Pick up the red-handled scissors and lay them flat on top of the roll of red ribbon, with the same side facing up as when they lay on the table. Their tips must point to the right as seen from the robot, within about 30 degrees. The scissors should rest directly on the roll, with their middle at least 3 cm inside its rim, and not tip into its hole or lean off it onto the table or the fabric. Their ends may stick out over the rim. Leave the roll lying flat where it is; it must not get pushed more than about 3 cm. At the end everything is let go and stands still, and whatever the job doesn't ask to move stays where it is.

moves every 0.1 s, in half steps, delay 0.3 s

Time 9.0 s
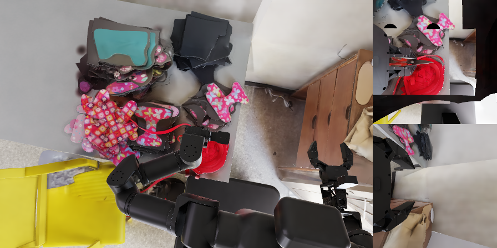C580 R641763286506524597600502493108e625740136 L519805288509599512479514403022e445728237

L516516429498516500490
L514516438498512500490
L510512459498508500490
L503520477
L504526487
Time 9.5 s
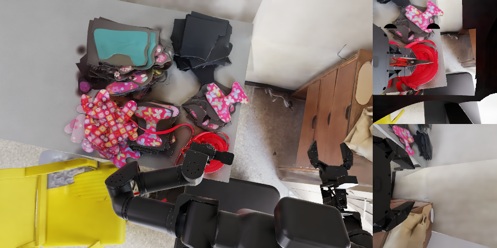C580 R641763286506524597600502493108e625740136 L523807272511599511467514407022e443727233

L504528487
L502522489
L502518489
L502512491
L503512493
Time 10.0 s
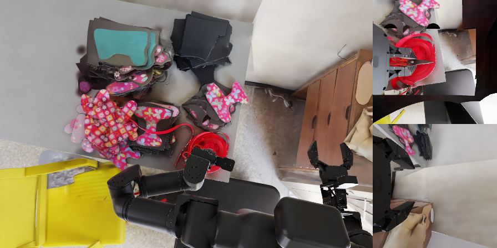C580 R641763286506524597600502493108e625740136 L523812269510599511466514407022e444729231

L502512498
L502514498
L501514496
L501512496
L501508496
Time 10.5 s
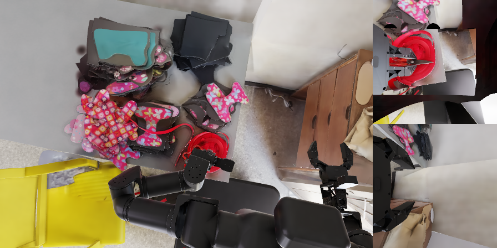C580 R641763286506524597600502493108e625740136 L523815268510599511466514407022e444730230

L501504496
L503502495
L503502495
L501502496
hold
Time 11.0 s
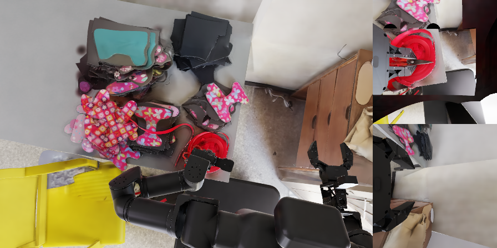C580 R641763286506524597600502493108e625740136 L523817268510599511466513407022e444730230

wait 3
L500500500500500498522
L500500500500500500522
L498500500500500502519
L502500500500500500508
hold
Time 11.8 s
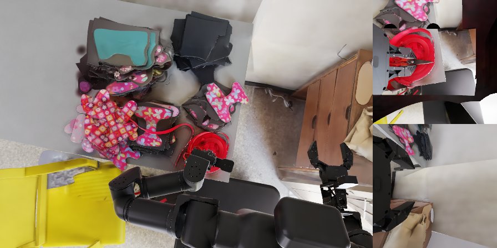C580 R641763286506524597600502493108e625740136 L523817268510599510466513407035e444730230

hold
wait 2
L500476500497498496510
L500454500496498493510
L486438513500498490522
L471434520498496488518
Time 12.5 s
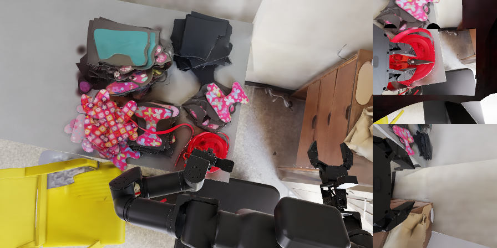C580 R641763286506524597600502493108e625740136 L524815267511599509466512407045e443727230

L456424535500496488530
L448420543499498486523
L451424532497498486524e482492389
L440428535498494488515e491506385
L446456527501494496509e496500427
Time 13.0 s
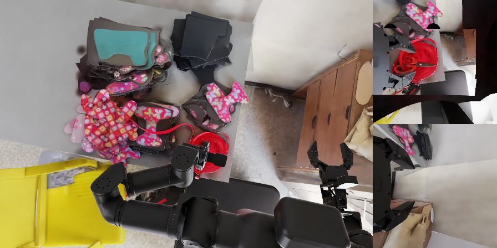C580 R641763286506524597600502493108e625740136 L519801271522597506469513406079e436712228

L475488515
hold
hold
hold
hold
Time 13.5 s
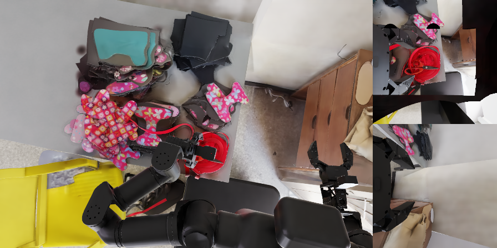C580 R641763286506524597600502493108e625740136 L512792276526596506473514405094e434712215

hold
hold
hold
hold
hold
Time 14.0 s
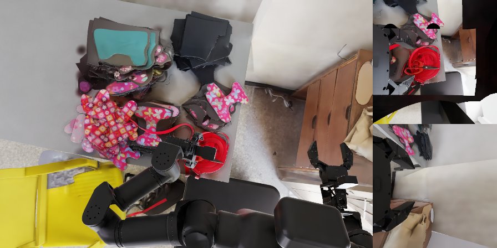C580 R641763286506524597600502493108e625740136 L512792275527596506473514405094e434712215

hold
hold
hold
hold
hold
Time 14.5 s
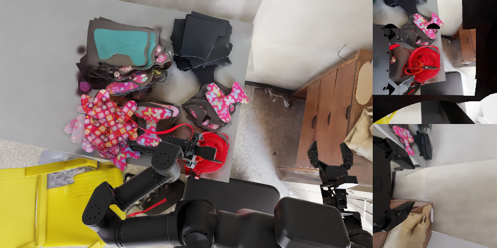C580 R641763286506524597600502493108e625740136 L512792275527596506473514405094e434712215

done
